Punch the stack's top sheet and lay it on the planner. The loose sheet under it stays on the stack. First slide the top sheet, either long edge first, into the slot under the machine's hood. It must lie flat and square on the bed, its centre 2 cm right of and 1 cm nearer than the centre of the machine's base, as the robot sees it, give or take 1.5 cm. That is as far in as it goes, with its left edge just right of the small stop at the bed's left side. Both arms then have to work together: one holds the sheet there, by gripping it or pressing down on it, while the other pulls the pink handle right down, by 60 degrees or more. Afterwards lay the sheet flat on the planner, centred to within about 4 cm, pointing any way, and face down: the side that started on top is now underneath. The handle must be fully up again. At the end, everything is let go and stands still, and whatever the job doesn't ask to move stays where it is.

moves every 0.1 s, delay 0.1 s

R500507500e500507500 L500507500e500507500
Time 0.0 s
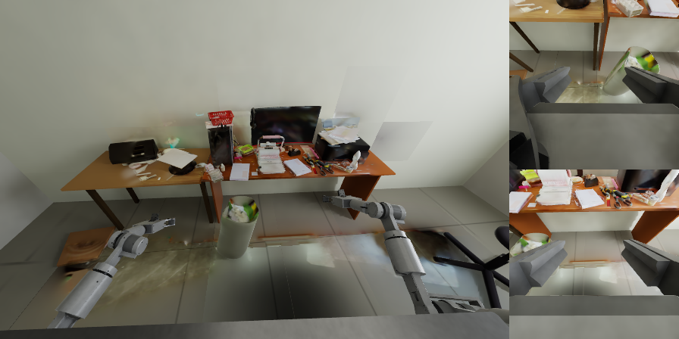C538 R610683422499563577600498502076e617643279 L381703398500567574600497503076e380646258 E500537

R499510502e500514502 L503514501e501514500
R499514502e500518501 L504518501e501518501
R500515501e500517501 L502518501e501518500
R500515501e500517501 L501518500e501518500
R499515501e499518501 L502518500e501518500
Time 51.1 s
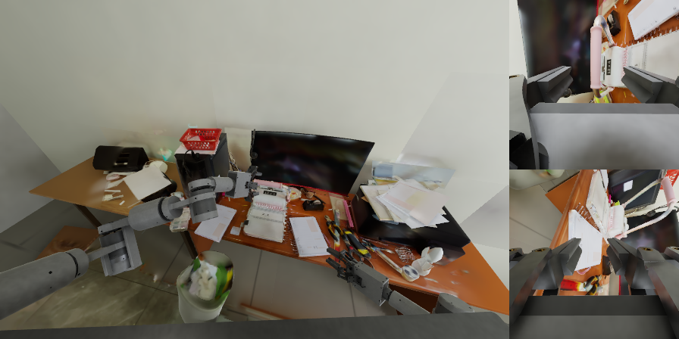C538 R581688342450538578496409542038e667615223 L507632393548559565485579440073e399614322 E500537

hold
hold
hold
hold
hold
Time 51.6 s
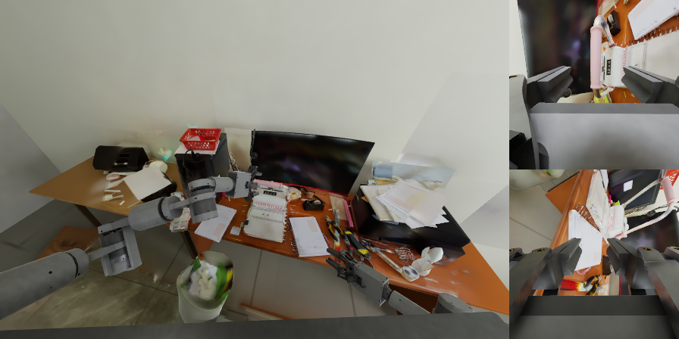C538 R581688342450538578496409542038e667615223 L507632393548559565485579440073e399614322 E500537

done
